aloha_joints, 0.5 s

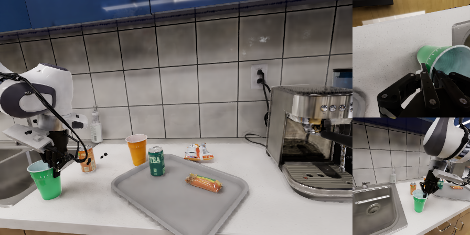R joints 16 10 4 -144 38 156 -11, 442 182 93, 0 28 -96, 11 95 28, 9. Camera 0 -347 395, 94 23 -26, 22 -97 -7
[0.279, 0.183, 0.069, -2.516, 0.660, 2.723, -0.186, 0.10]

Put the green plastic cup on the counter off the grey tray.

[0.270, 0.215, 0.085, -2.494, 0.706, 2.763, -0.234, 0.10]
